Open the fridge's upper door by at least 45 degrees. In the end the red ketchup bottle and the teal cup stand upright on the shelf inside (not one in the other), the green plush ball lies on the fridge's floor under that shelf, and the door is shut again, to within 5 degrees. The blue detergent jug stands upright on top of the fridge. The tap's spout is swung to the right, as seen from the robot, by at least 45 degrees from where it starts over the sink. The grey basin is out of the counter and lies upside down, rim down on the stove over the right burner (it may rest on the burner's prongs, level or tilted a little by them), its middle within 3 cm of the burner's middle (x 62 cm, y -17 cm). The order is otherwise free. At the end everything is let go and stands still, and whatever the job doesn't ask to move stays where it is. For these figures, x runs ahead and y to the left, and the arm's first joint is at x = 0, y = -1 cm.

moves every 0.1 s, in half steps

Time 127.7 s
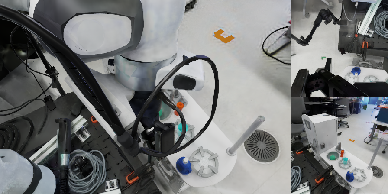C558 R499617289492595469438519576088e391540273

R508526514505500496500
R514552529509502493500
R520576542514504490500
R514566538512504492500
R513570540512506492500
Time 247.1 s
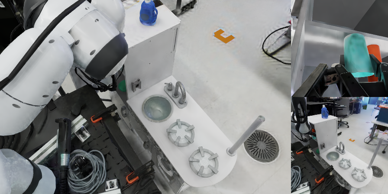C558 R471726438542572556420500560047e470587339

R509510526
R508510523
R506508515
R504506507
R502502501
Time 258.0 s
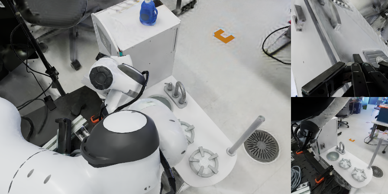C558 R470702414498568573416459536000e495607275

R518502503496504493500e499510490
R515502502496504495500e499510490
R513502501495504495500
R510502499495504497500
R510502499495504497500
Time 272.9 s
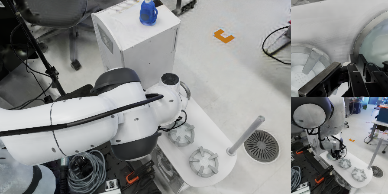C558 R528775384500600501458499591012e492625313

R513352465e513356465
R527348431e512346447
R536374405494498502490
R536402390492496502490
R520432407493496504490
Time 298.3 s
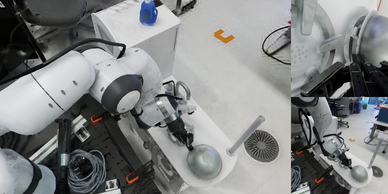C558 R556770341552563443543423453005e477626339

R501504504
hold
hold
hold
hold
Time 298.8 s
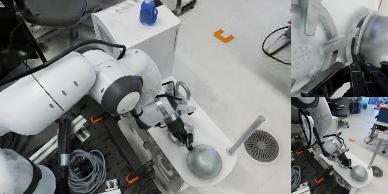C558 R555771342553563443543423454005e477627339

R502496499
R502496499
R502496499
R502496499
R502496499
R501496498
R503496497
R503496497
R503496495
R503494495500502500514
R503494495500502500508
R495486504500502500508
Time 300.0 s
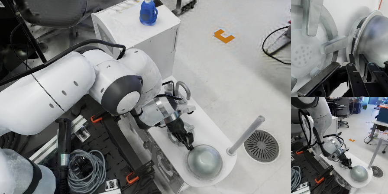C558 R556771342553563444543423454014e477627339

R489478511
R479456520
R471434529
R460406530
R452386528
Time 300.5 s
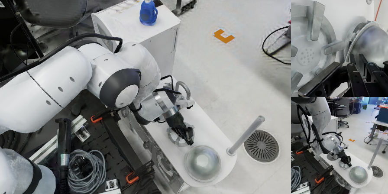C558 R555765348555563445544422454013e475622341

R444372524498506501500
R441368518498506501500
R445398505499508502500
R454432490499508502500
R461462480499510502500e485450504
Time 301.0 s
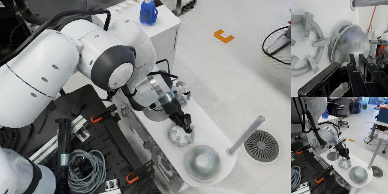C558 R551749354556563446544422455013e473607343

R466480476499510502500
R472486481499508502500
R477486485501508502500
R483484490
R490484494
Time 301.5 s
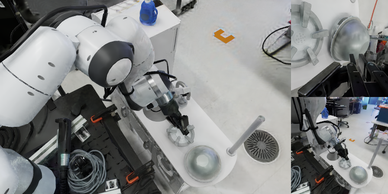C558 R548747351553563443543422454013e472604343

R495490497
R500496500
hold
R502504501
R502506501
R502506501
R502506501
R502506501
R502506501
R502506501
R502506501
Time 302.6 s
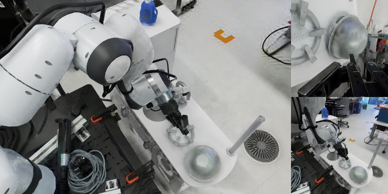C558 R547746351553563443542422453013e471602343

R502506501500498500540
R502506501500498500540
R503504503500498500540
R503502503500498500540
R504502505500498500540
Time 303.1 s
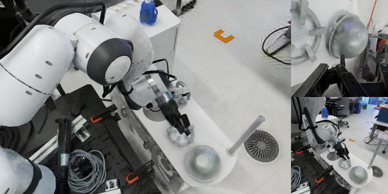C558 R547746351553563443543422454050e472602343

R504502505500498500535
R504502505500498500526
R505502505500498500516
R503500503500500500507
R502500501
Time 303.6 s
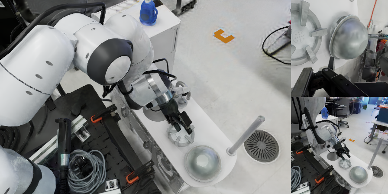C558 R547746351553563443543422453080e471603344

hold
hold
hold
hold
hold
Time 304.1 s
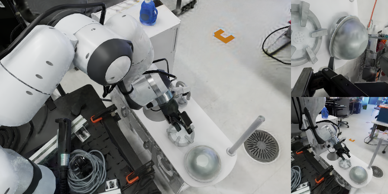C558 R547747351553563443543422453080e471603344

hold
hold
hold
hold
hold
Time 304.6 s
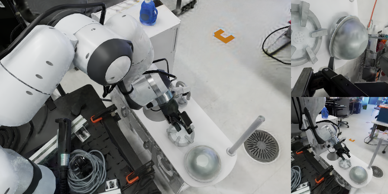C558 R547747351553563443543422453080e471603344

hold
hold
hold
hold
hold
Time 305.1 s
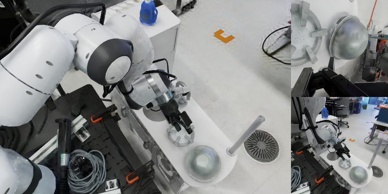C558 R547747351553563443543422454080e471603344

done
